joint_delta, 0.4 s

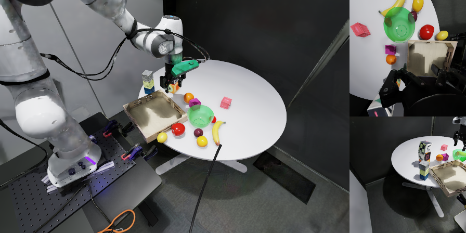R joints -7 9 3 -132 -3 140 -84, 522 -36 205, -1 -3 -100, -99 12 0, 83. Camera 55 -542 758, 46 48 -75, 73 -69 0

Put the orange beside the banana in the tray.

R458479470481534506462499
